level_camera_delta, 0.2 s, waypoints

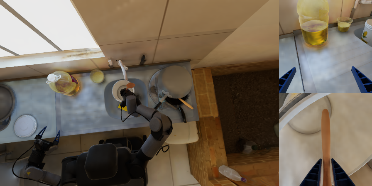R -108 1268 215, -20 83 52, -86 -40 31, 18. L -643 1161 -109, 28 28 92, 96 0 -29, 101. Camera 1453, 0 99 14, 100 0 0

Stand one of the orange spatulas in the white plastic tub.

R494519494503497493520
